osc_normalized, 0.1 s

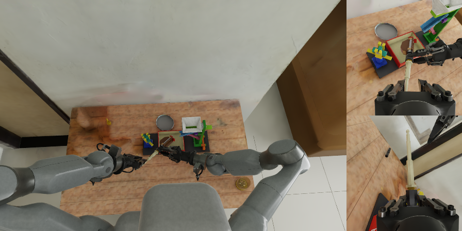R 406 35 138, 34 91 -24, 50 4 87, 25. L 334 111 232, 31 -46 -83, -50 -83 27, 30. Camera 48 -18 1272, 44 -2 -90, -4 -100 0

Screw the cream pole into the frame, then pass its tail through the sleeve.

[0.000, 0.000, 0.000, 0.000, 0.000, 0.000, 1.00, -0.021, 0.014, 0.003, -0.086, 0.029, 0.069, 0.33]
